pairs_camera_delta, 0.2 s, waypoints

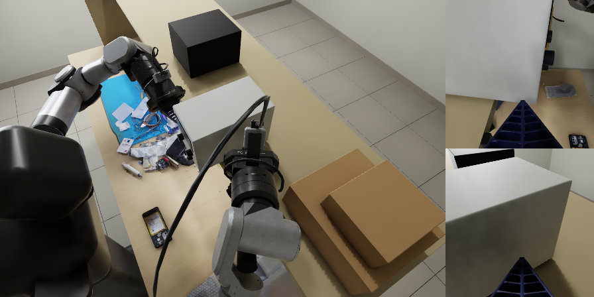R 73 -19 641, 4 -62 79, 100 4 -2, 0. L -125 -75 749, 56 81 -16, -81 48 -33, 0. Camera 1060, 1 -55 -83

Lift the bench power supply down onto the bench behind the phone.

R: position x=-8 y=+8 z=+4 rotation rx=+0.0 ry=-1.4 rz=-2.0 | L: position x=+3 y=+0 z=+2 rotation rx=+0.0 ry=+0.2 rz=+0.4
